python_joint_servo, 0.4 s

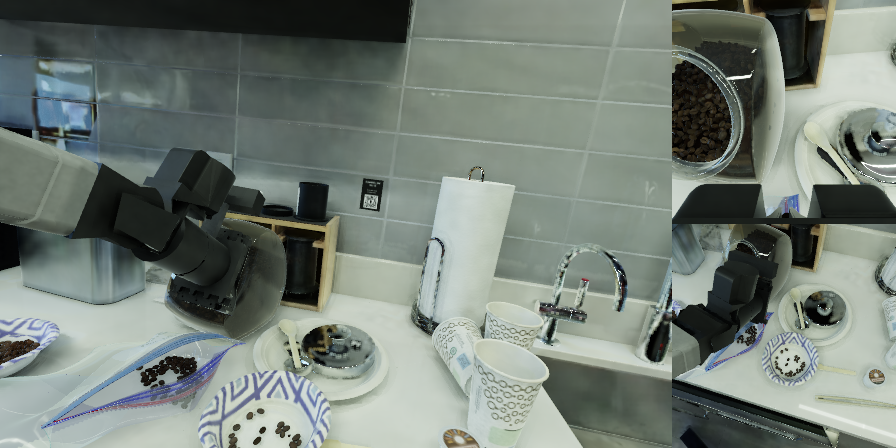R joints 7 104 81 -11 -10 -4, 502 88 108, 79 27 -55, 31 -95 -3, 6. Camera 200 -265 342, 84 51 -20, 54 -84 11
arm.servo_j([0.121, 1.813, 1.417, -0.195, -0.177, -0.078])
arm.gripper.move(0.006)

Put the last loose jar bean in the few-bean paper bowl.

arm.servo_j([-0.034, 1.719, 1.332, -0.226, -0.314, -0.235])
arm.gripper.move(0.004)
